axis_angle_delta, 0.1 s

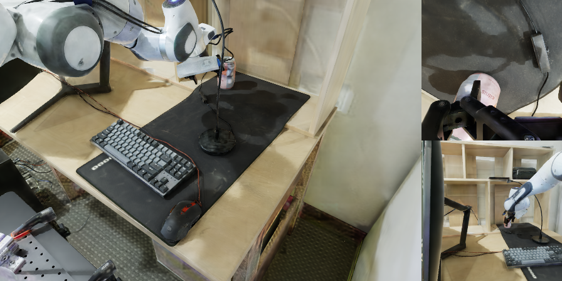R 868 93 75, 43 -2 -90, -51 82 -26, 88. Camera 96 -487 614, 61 45 -66, 59 -81 0

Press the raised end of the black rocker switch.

position: -1.6 1.1 -1.0; rotation: -0.59 0.35 0.73 13.7
